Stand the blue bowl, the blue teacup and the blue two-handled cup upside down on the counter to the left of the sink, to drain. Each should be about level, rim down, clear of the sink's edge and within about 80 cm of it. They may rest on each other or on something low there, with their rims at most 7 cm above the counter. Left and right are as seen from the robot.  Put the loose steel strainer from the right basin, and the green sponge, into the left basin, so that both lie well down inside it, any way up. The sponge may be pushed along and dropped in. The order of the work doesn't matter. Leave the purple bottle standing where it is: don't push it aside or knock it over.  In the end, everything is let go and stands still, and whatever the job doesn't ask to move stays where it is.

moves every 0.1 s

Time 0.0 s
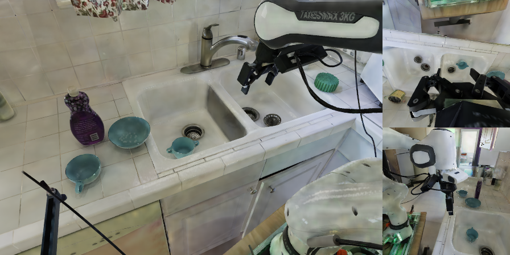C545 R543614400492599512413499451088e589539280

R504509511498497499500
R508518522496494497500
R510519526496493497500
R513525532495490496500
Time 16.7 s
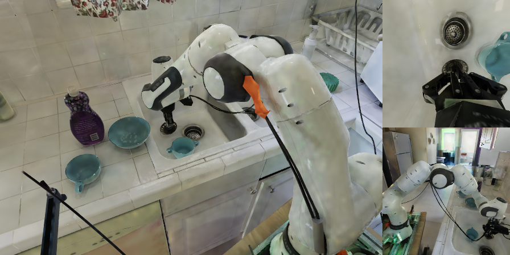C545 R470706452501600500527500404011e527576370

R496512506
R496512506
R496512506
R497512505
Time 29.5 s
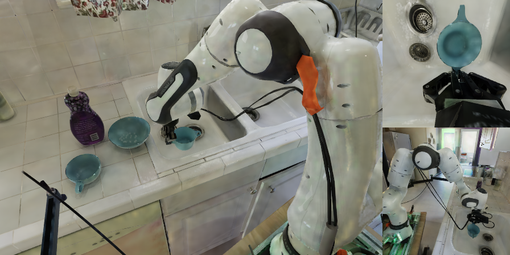C545 R471690418489599496531500405009e540550353

R509414497500499512491
R507412496500499515491
R501414497500500518491
R494418498499500521491
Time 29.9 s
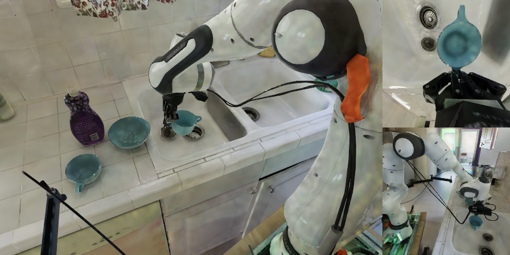C545 R471664418473596496529504404009e550540342

R483423500499500523491
R475428502499500525491
R466436505498501526491
R460442508497501527491
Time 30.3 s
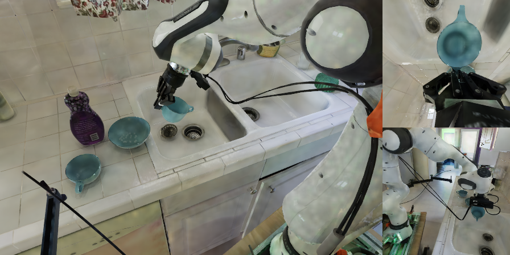C545 R463642418449586494525508403009e555535333

R453449512496501527491
R447454516496501527491
R447463518496501525491
R447471519496501523491
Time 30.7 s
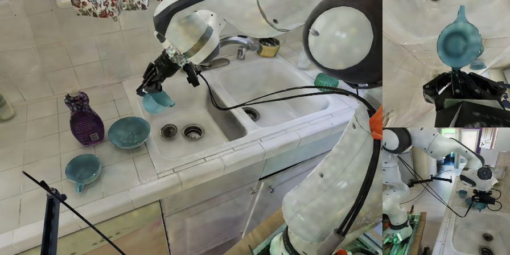C545 R449628418428569492520510403009e555535333

R452480520496501520491
R451485521496500520491
R450487522495500520491
R450489523495500519491
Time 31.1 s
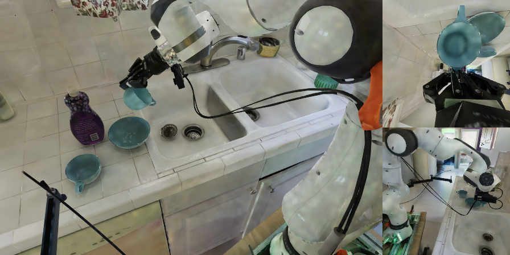C545 R438622419417555490517509402009e553537337

R449492524495500519491
R447494524495500519491
R446496524495500519491
R460499523496500514491
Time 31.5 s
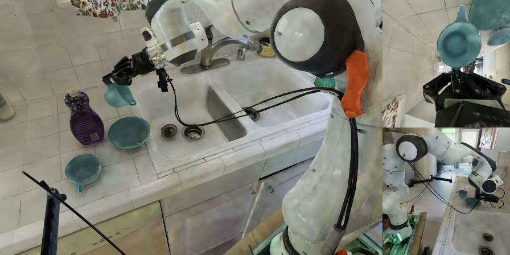C545 R422619422408537487516506401009e548542347

R459502523496499514491
R456503523496499515491
R450504522495499517491
R458507521496499514491
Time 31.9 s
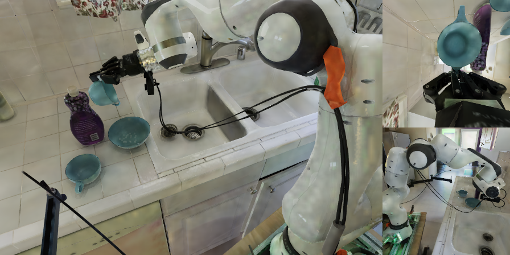C545 R412617424404523484517503402009e544549355

R456512521496499514491
R454514521496499514491
R448515521496498516491
R456516519497499513491
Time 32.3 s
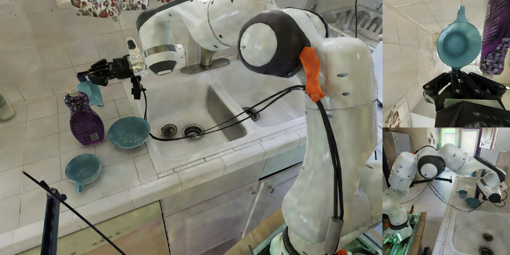C545 R400617425402510481520501402009e540558364

R456521519497498513491
R455525519496498514491
R462523519497498512491
R465529518497498511491
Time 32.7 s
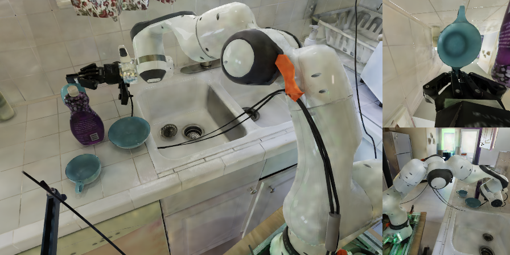C545 R390620427403497477523499403009e534570371

R468532516498498511491
R476536514499499508491
R483540513500500505491
R489539511
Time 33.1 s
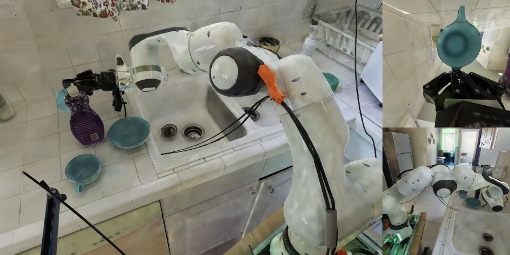C545 R385627428404489475525498403009e529581375

R493536510
R508529512
R522524514502501499491
R533523516503501496491
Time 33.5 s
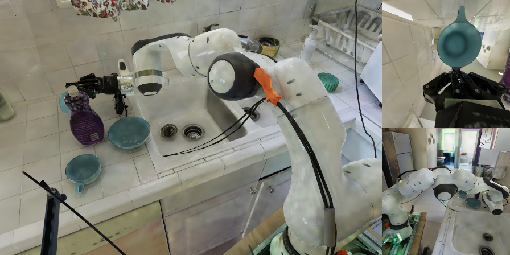C545 R385630430404488476525499403009e529585376

R542524515503500494491
R545529510504499490491
R546531506505499487491
R543534503505499483491
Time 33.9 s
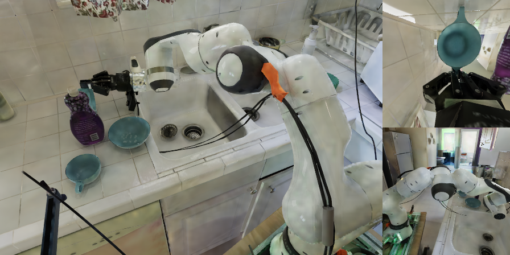C545 R396632437403491477523500403009e534582378

R542540501506499480491
R541547500505499477491
R540553501505500474491
R539560503505500472491
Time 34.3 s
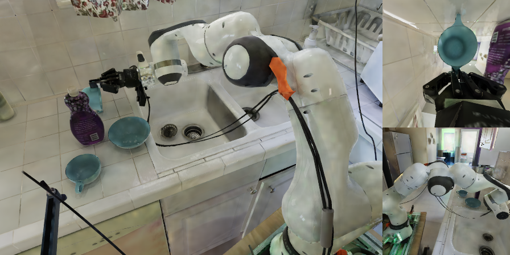C545 R404633437403503475525502403009e538575376

R538566504506501470491
R535572504506502470491
R527569501505502474491
R525574499505502474491
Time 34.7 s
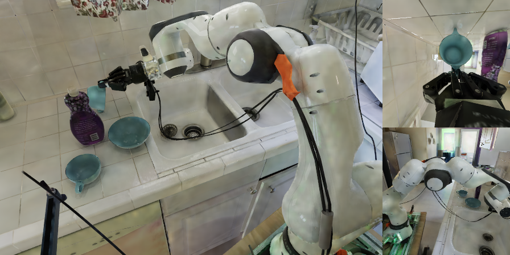C545 R411636440405518475525502403009e539569373

R519571497504501478491
R519576496505501475491
R516573495504501478491
R514570494504501480491
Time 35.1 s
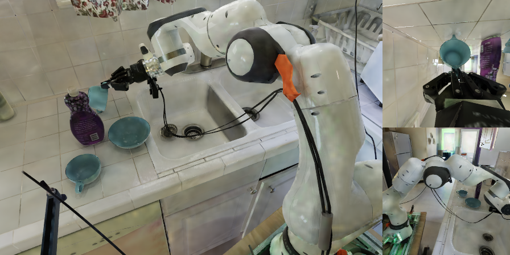C545 R412638440407526476525501403009e538567371

R517577496505501478491
R517577496504501479491
R517577497504501480492
R518577497504501481491
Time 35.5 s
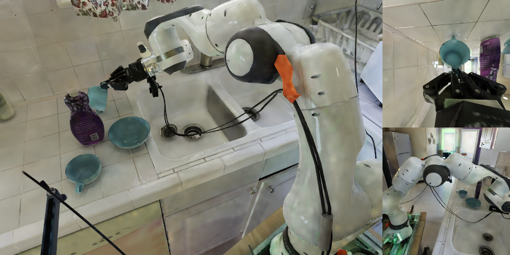C545 R412638440408530476525501403009e538566370

R518577497503501482491
R518577497503501483492
R517577497503501483492
R517577497503501483492
R517577497503501483492
R517577497503501483492
R517577497503501483492
R517576497503501483492
R517576497503501483492
R517576497503501483492
R500500500500500500492
hold
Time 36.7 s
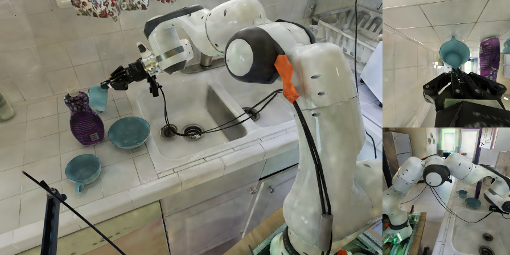C545 R412637440408530476525501403009e538566370

hold
R502503502
R503506503
R503507503
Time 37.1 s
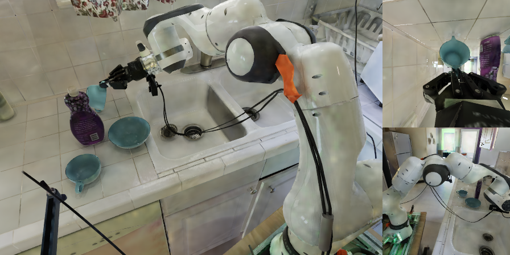C545 R412636440408530476526501403009e538566370

R503507502
R502507501
R501506501
R500505501
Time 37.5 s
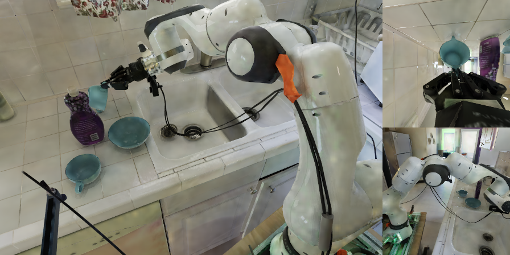C545 R413637440408530476525501403009e538566370

R499503501
hold
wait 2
R493493498498499505492
R488485496497498510492
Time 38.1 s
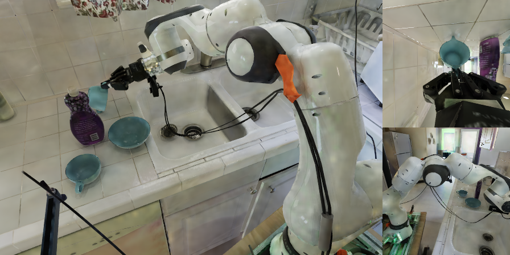C545 R412637439407529475526500403009e538567370

R480487493495497516492
R475492493494496520492
R473499494494497520492
R473505497495497519492
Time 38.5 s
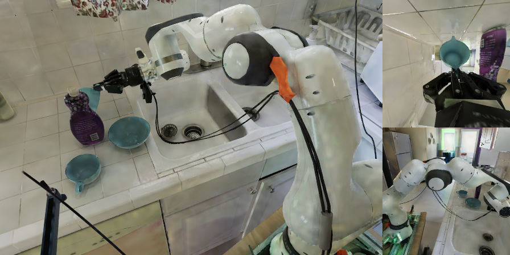C545 R407636435406516471529498404009e537571373

R481508503497499515492
R488509507498500511492
R494506509499501507492
R497505509500501505492
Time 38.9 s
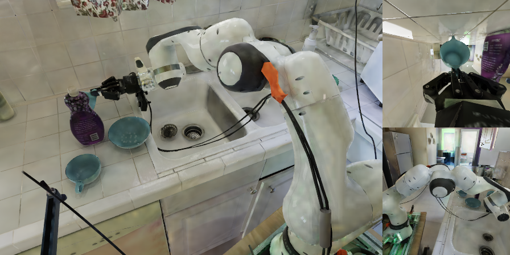C545 R403641434405505469531497405009e535579376

R508511511502501502492
R519519513502501500492
R526527516504501495492
R532535516505501490492
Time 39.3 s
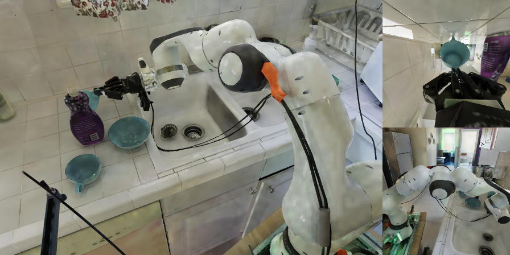C545 R406642437405504470530498405009e536580378

R533542513508500483491
R531546509509500478491
R528547506509500473491
R523544503509501472491
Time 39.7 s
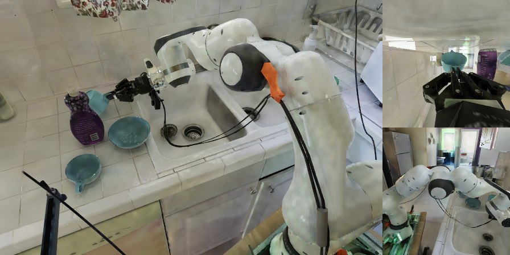C545 R414652441407520470531499405009e537579378

R515531499508501477491
R512525497507501479491
R511522497506501480491
R511521497506501481491
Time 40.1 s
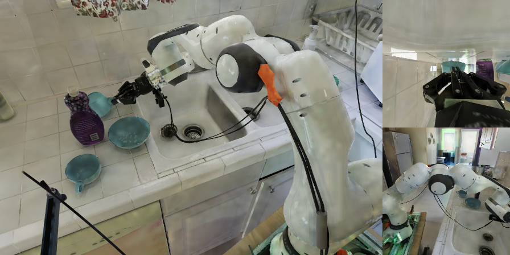C545 R416659442412538471531500405009e534577375

R511519497505501484491
R510518497505501485491
R510517497505501485491
R509517497505501485491
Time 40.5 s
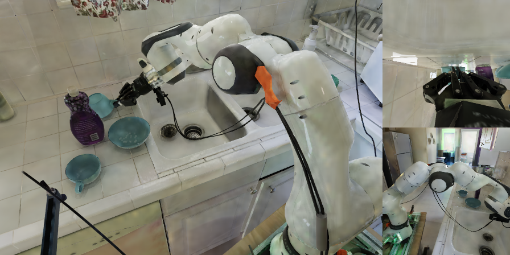C545 R417662442417548473531500405009e532575373

R509516497505501485491
R508515497504501486491
R508513497503501489491
R507511497502501492491
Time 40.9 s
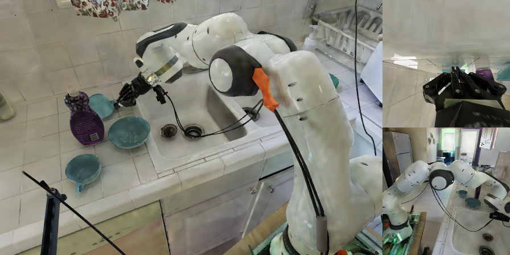C545 R417664442421555474531499405009e530574371

R507509497502501494491
R507508498502501495491
R507508498502501495528
R506506497501501495528
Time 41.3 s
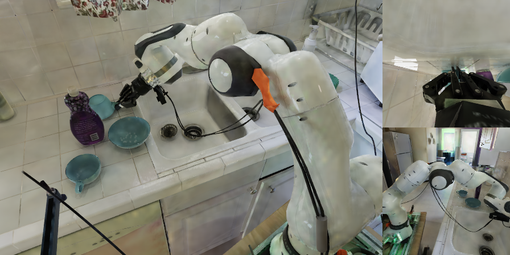C545 R418666442422558475530500405015e530574371

R505504497501500497527
R503502497500500498517
R502501497500500499508
R501501498
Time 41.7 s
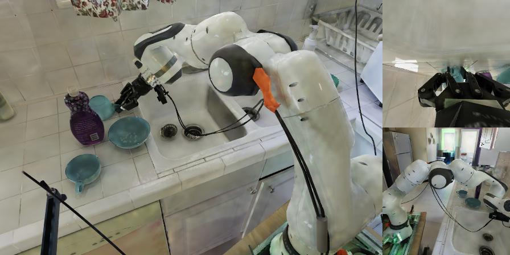C545 R419666442424560476530500405037e530573370

hold
hold
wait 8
R506489501500500501500
R512477502500499502500
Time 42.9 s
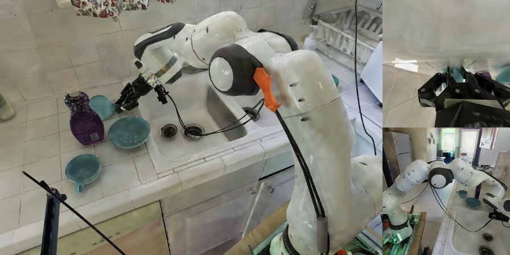C545 R420666441424560476530499405037e530572370

R522466502
R531454502
R535449492502496500500
R537449481503493496500
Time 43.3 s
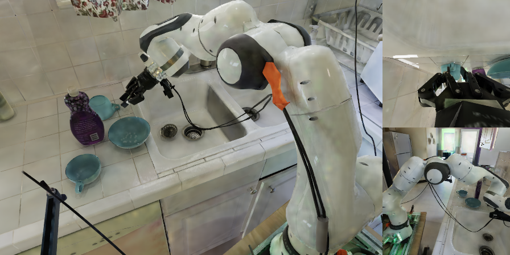C545 R426660443424561477529500404037e534567368

R530457465506491494500
R522464454507490492500
R517471447507489491500
R511479459505492493500
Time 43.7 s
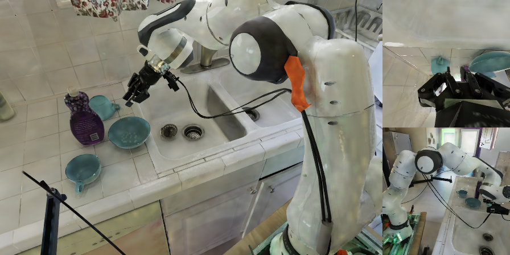C545 R433651433432569474539504408037e538555360

R508483461507493494500
R506486461508493494500
R505487457510492493500
R502486466508493495500
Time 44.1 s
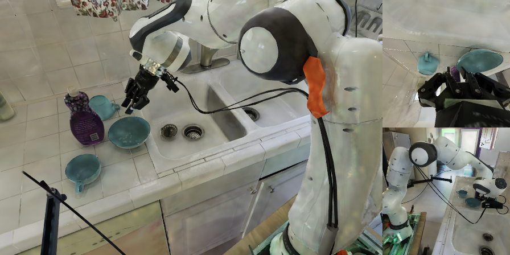C545 R435650419441577474548507412037e539548351

R499485465508493495500
R499485463509492495500
R498487459510491494500
R496487467508493496500
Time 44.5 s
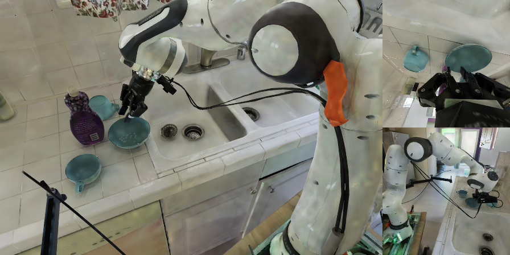C545 R436649407449583475556510418037e541543343

R494487465509493496500
R493488463509492496500
R492488458510490495500
R491488466508492497500
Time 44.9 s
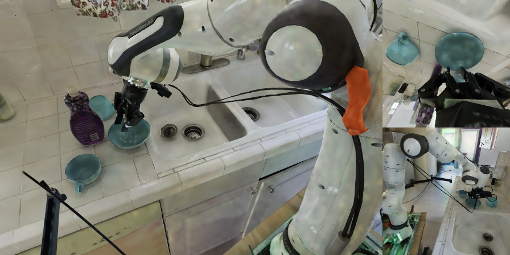C545 R435649395457588478564513425037e542540337

R490487465508492498500
R489488464509491498500
R489489459510490497500
R489489468507492498500
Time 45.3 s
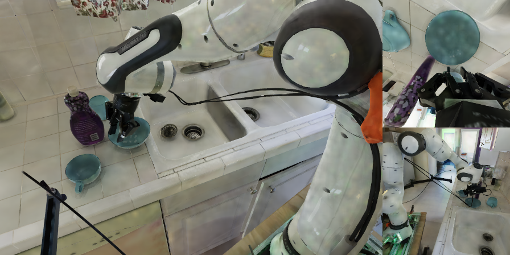C545 R434649386462591481571515432037e543538332

R487488465507491498500
R487487465508490498500
R486488463509490498500
R486487468507492499500
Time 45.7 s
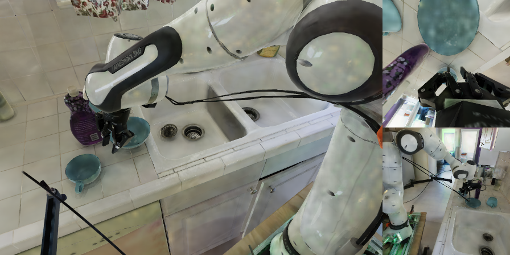C545 R432649373469594485580517442037e543537328

R486487471506493500500
R487486477505493500500
R488486480504494500500
R488486483503495500500
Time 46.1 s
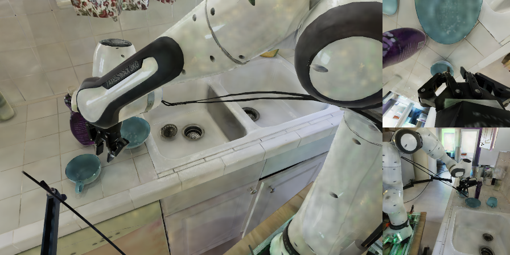C545 R430648365472595487585518450037e544536325

R488486485503496500500
R489487487502497500500
R490487489502498501500
R490487489502498501500
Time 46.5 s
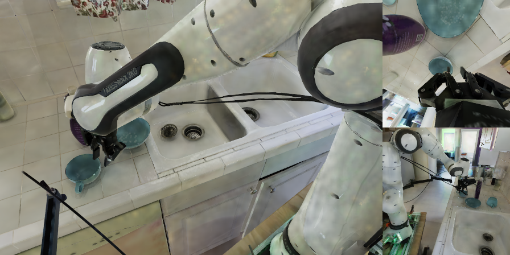C545 R429648361474596488587518453037e544536324

R490487490502498501500
R490487489502498501500
R490487492
R491487495
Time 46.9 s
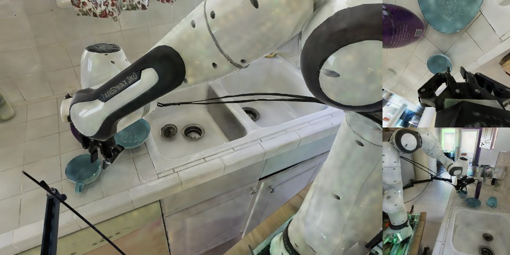C545 R428648359475596489588518456037e544536324

R491488498
R491488499
R491488499
R491488499
R492489500
